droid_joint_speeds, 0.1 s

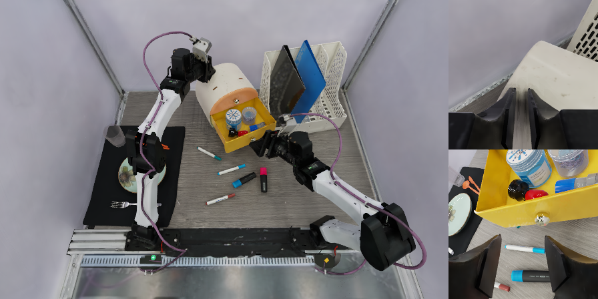R joints 26 66 36 13 -12 28, 312 -93 184, 75 60 -29, 42 -76 -49, 54. L joints -16 128 125 -12 18 5, 614 81 268, 79 -55 -26, -57 -82 0, 15. Camera -160 8 963, 50 3 -87, 0 -100 -3

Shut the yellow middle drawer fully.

[0.25, 0.44, -0.15, 0.59, 0.34, -0.01, 0.37, 0.00, 0.00, 0.00, 0.00, 0.00, 0.00, 0.84]
